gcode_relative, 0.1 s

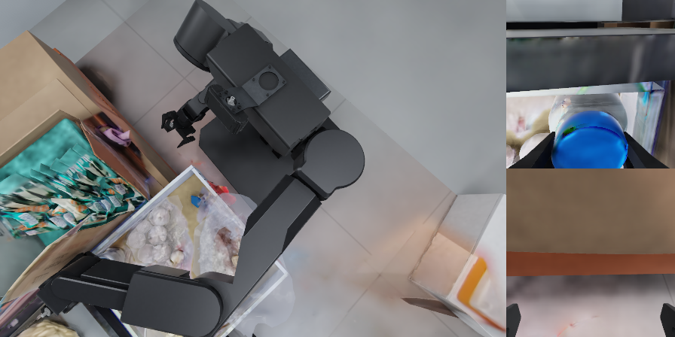R 360 -268 -191, 83 -9 -56, -1 -99 16, 99. L 704 27 102, 6 -14 -99, 6 -99 14, 47. Base. Camera 288 168 801, -10 -11 -99, -76 65 0

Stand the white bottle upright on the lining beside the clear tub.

T2 G91 G1 X-1.2 Y0.2 Z2.8 A0.0 B0.4 C-0.2 S35.8
